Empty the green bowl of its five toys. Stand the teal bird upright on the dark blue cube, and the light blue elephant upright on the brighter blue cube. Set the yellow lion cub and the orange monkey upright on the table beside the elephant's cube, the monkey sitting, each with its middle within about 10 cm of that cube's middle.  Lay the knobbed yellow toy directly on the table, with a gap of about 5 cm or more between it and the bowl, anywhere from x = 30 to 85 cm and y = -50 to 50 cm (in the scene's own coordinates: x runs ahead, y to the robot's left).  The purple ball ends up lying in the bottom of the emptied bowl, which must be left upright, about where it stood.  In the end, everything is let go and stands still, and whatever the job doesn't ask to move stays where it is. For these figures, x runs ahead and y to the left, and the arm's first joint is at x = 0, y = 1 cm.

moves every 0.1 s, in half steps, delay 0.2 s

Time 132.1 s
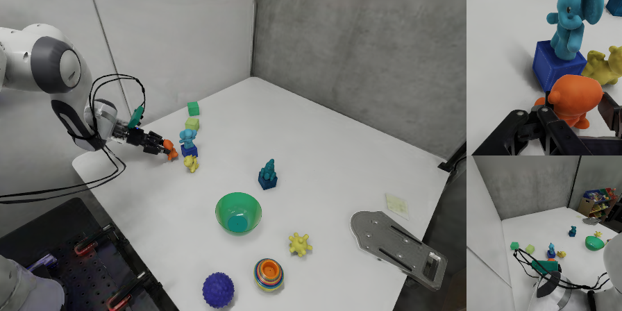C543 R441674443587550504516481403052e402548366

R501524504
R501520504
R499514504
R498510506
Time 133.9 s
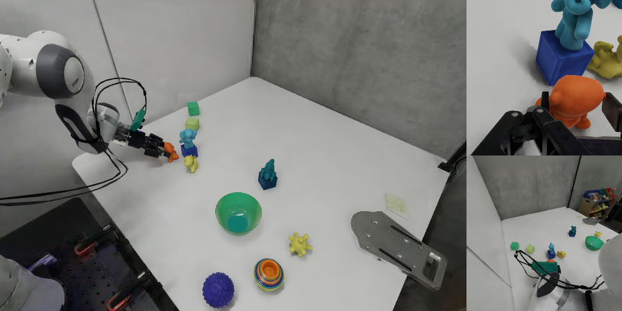C543 R442678444586551505516482403063e402552367

R501498498498502499511
hold
hold
R499500496
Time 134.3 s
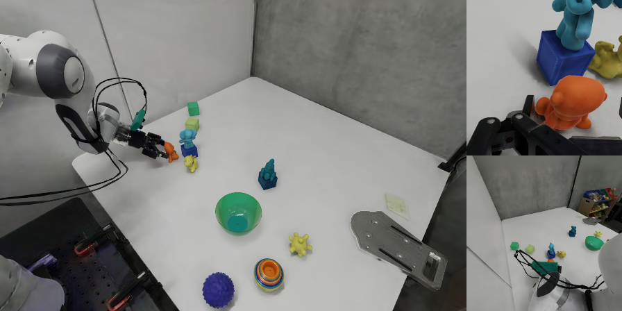C543 R442678444586551505516482403088e402552367

R499500496
R499500496
R499500496
R499498496
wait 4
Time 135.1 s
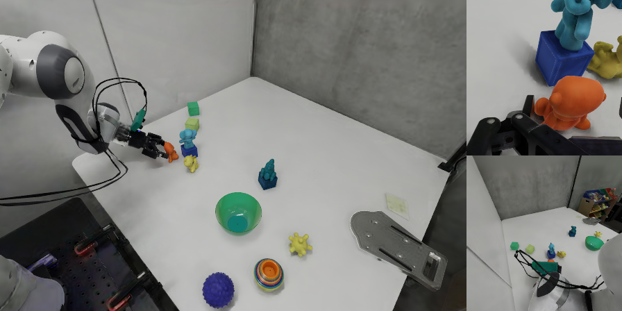C543 R442678444586550504516482403088e402552367

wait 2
R485484499
R469468498
R444442496
R426418495
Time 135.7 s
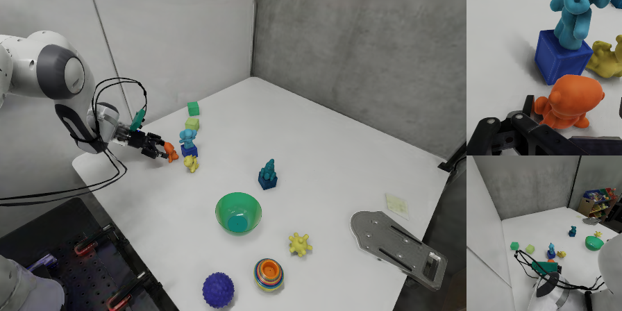C543 R441678444586551504515481403088e402552367

R446414465513506506500
R473418434524512510500
R497436425526512511500
R517446409531516514500
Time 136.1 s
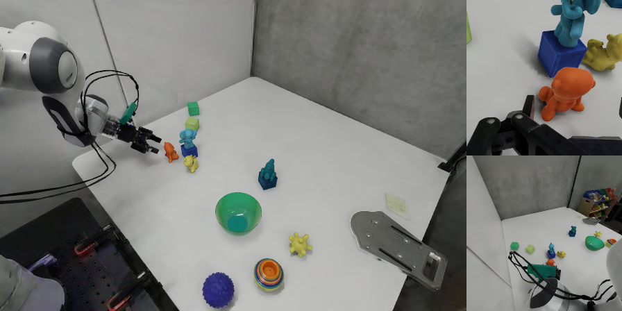C543 R433672444585552502514482403088e400548366

R524456401536520520500
R523464411532518519500
R525462405533520521500
R524460402537522523500
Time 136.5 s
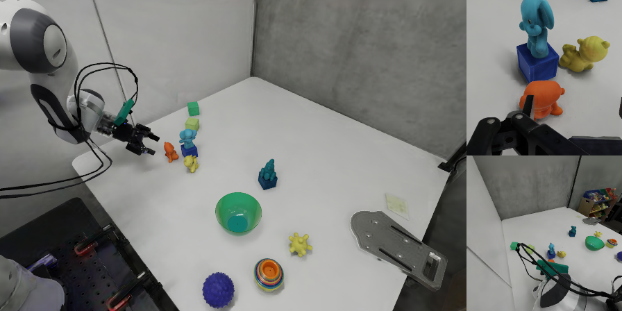C543 R434664435583556502505497400088e403534362

R517464415532518519500
R521462410534520519500
R524462407536522520500
R521466418532520519500
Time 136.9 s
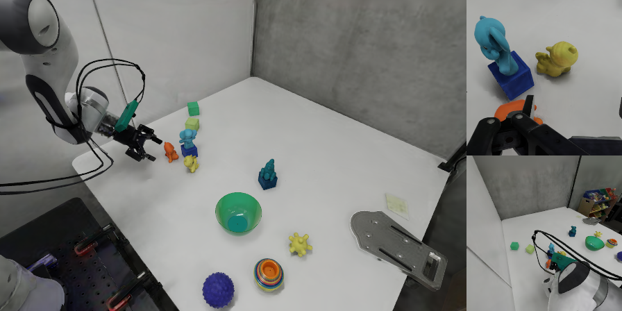C543 R438661424578563501493510401088e408523355

R526466414532522519500
R532464409534524519500
R526468422530520516500
R530468415532522517500
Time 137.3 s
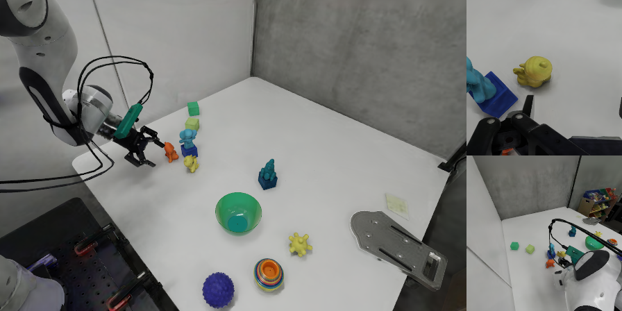C543 R441658415573568500481520404088e411516349

R532468409534524519500
R526470420530522516500
R531468413530524518500
R531468411530528518500
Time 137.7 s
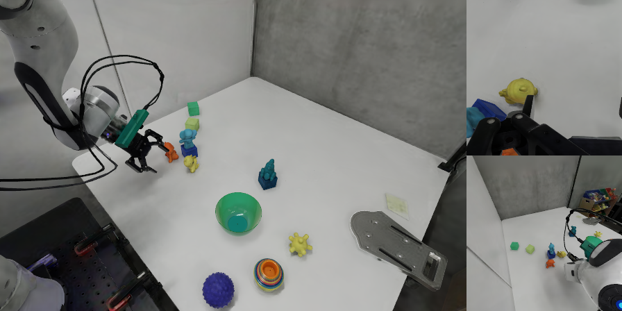C543 R447656404567575500465531412088e415508341

R526472422527524515500
R527470416528526518500
R529472413530530518500
R524474421526526517500
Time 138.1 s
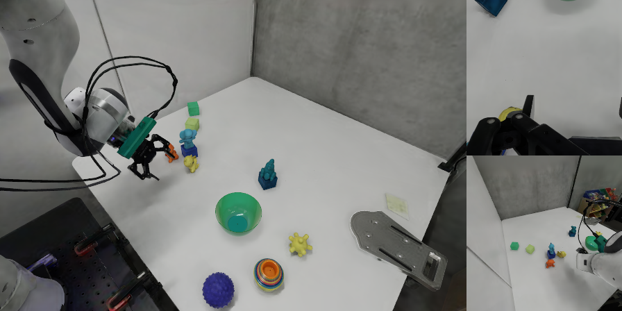C543 R453654394561579500451537421088e417502333

R528472414526528517500
R529472413527532519500
R521474423524528516500
R523474417524530516500
